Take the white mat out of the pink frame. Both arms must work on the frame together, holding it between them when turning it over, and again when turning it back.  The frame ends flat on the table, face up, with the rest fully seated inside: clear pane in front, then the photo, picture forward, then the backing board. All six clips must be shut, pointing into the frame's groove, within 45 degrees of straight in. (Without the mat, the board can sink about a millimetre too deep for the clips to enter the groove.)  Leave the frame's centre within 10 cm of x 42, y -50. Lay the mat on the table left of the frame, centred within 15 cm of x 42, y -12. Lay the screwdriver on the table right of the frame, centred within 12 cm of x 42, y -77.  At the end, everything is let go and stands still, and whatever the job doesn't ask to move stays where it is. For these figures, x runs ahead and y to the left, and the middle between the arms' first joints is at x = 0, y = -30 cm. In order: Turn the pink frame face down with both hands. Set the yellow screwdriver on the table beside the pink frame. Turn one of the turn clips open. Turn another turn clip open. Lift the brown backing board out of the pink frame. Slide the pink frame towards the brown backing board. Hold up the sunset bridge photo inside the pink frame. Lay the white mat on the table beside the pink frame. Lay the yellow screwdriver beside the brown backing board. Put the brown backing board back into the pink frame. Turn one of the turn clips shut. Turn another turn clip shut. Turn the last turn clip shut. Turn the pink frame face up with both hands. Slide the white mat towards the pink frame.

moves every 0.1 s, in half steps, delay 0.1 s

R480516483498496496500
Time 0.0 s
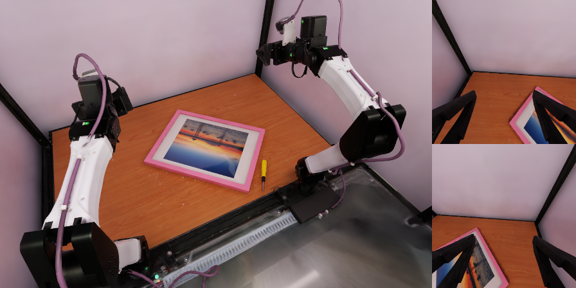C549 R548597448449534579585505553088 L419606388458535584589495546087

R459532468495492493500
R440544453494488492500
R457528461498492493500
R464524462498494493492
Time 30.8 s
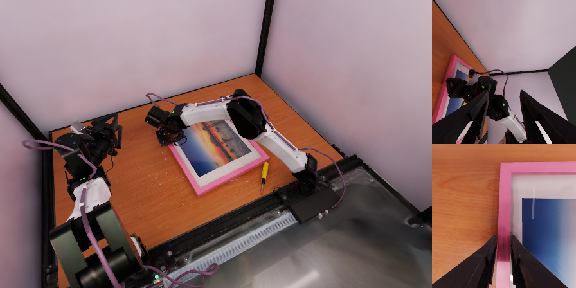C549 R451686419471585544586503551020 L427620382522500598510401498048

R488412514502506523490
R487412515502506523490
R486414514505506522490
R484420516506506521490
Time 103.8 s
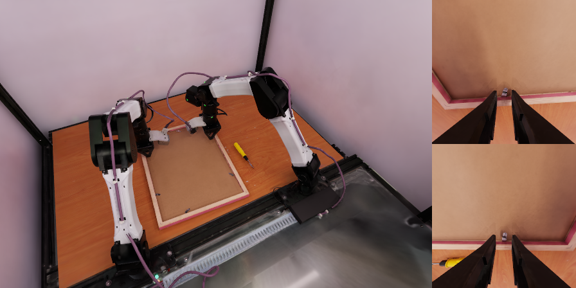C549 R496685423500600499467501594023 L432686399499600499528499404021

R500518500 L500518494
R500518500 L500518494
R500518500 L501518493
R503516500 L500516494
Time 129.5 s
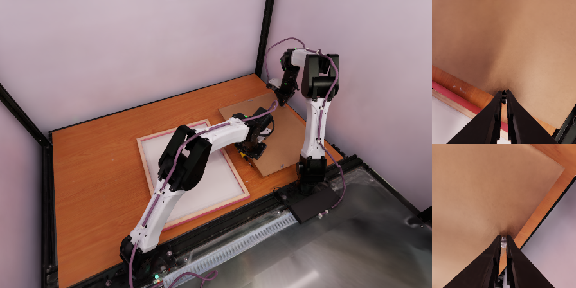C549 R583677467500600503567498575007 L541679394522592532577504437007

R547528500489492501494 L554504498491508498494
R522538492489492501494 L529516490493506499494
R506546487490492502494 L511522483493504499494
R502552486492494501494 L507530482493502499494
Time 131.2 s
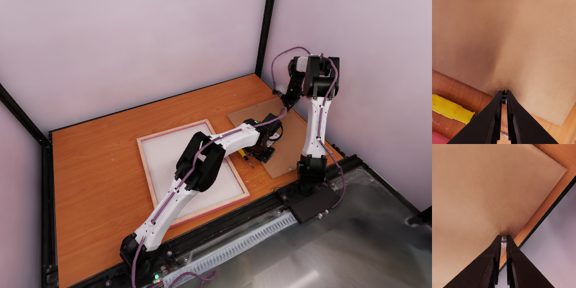C549 R591688470500600501564499577007 L550689397523593530575502434007

R500526484493500502494 L504510485
R499520489 L503508490
R498512490 L502508491
R498510490 L502508491
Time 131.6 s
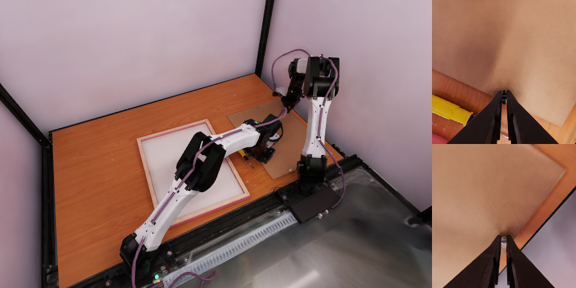C549 R592690469499600500564501577007 L550690397523593529575502434007

R498508490 L502508491
R498508490 L502508491
R498508490496500499514 L502508491497502500514
R499508492496500499508 L502508491497502500508
R499508492496500499506 L502508491497502500507
R499508486 L495508496
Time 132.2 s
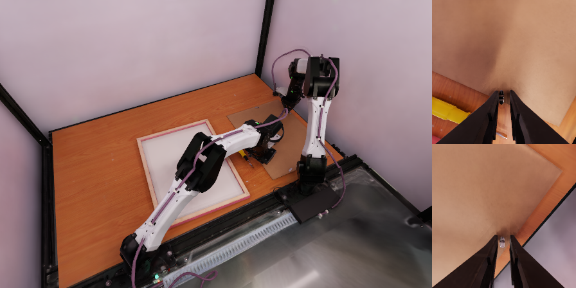C549 R592690470499600501564500577016 L551690396524593529575501433016

R500508487 L495506496
R500508487 L495508496
R499508489 L495508496
R497478487 L495480496
R497448487 L495454496
R492428485491508514500 L468432491493486502500
R483410486491516526500 L444410489492472501500
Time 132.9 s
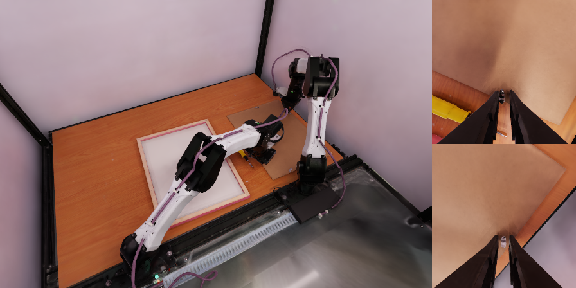C549 R592689468499600499564502577015 L550690395522594527574501433015

R477406494495520535500 L421412494494464498500
R473416488492524538500 L403412497498462496500
R471424481490524536500 L403410507504464493500
R463428482490524536500 L403414523509464489500
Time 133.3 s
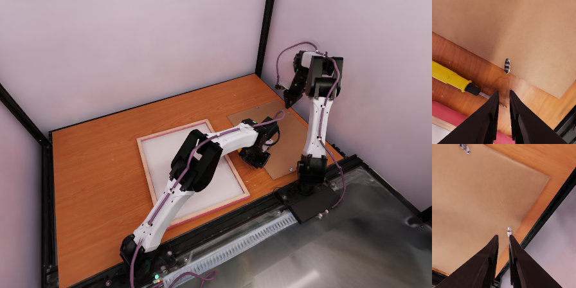C549 R590681468486599496568513572015 L540688386514597518581500441015

R457434480489522538500 L406422531513464487500
R456434481492524538500 L409430531513464487500
R450438476492524538513 L413432529513466487506
R447440473492526538513 L415432530515466489506
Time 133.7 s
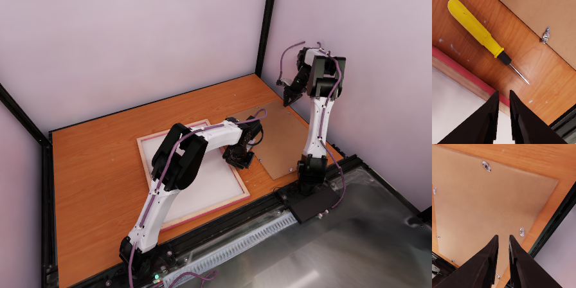C549 R585676465470595492570528565017 L524686383510598515589499453016

R442440467493526539509 L407438527513466490500
R437436463495526537512 L406442525512466492500
R432430466498526537512 L407440527515468492500
R431428476503526537508 L408440525515468492500
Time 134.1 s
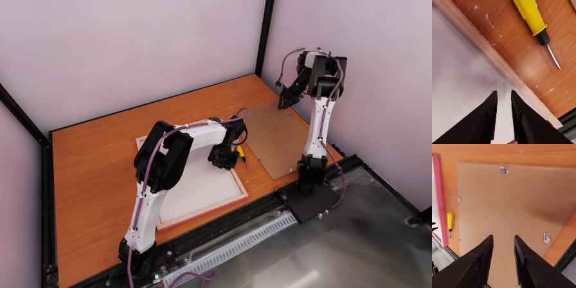C549 R578676458455588487571544555034 L510685380507599513594498466020

R430434481503526537512 L408442525514468493500
R430438481503526537512 L407444524514468493500
R426440482503524537508 L407448521512468495500
R423440483505524538512 L403452516509468495507
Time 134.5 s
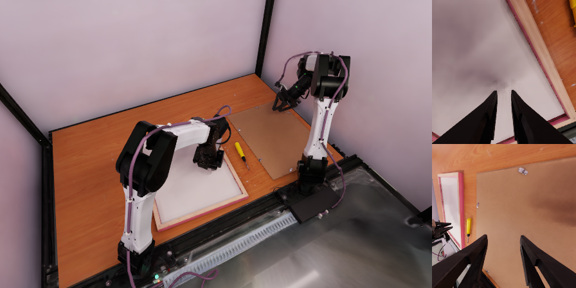C549 R570673452441580489569557544049 L496683378504599512598498479020

R422438484505522538512 L403452516511470496507
R423438485505522541508 L403454513509470495500
R425438490505524541512 L401456509508470496500
R425440487505524541512 L401458506507470498500
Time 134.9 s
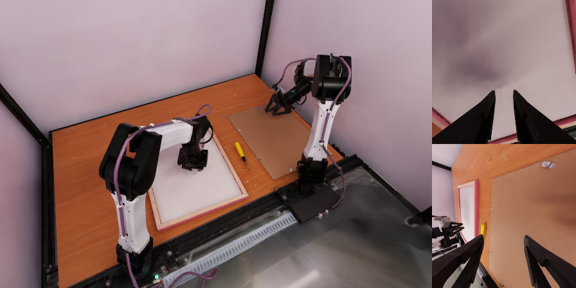C549 R561672446429570493564568535063 L482682377503599511600498492027

R427440488503524539507 L401460503506472500500
R427440491505522541512 L399462499506472500500
R428440492505522541512 L398462498504472501500
R431444492504522542508 L396462496504474501500
